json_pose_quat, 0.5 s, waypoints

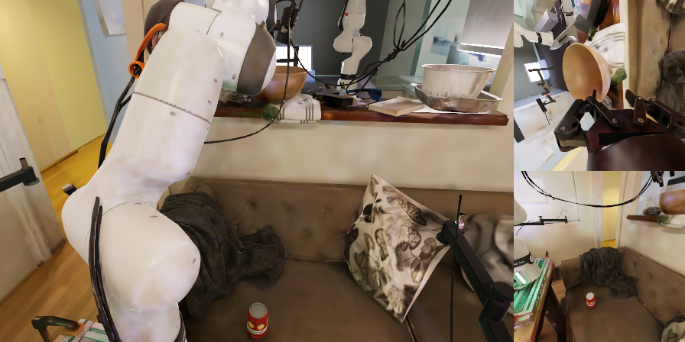R 848 -35 946, 65 -1 -76, -76 4 -65, 69. Camera -282 -255 1072, 87 20 -44, 23 -97 0
{"arm": {"position": [0.848, -0.035, 0.946], "rotation": [0.246, -0.650, 0.677, -0.243], "gripper": 0.069}}

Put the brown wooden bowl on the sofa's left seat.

{"arm": {"position": [0.849, -0.026, 0.954], "rotation": [0.244, -0.655, 0.671, -0.246]}}
